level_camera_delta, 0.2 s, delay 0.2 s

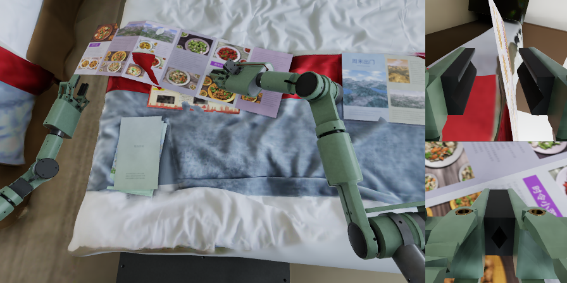R -29 716 421, -60 64 47, 62 1 78, 0. L -502 796 451, 14 17 98, -16 -97 19, 34. Camera 734, -5 96 28, 100 6 0

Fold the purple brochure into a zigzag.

R500500500 L510504541500501508501
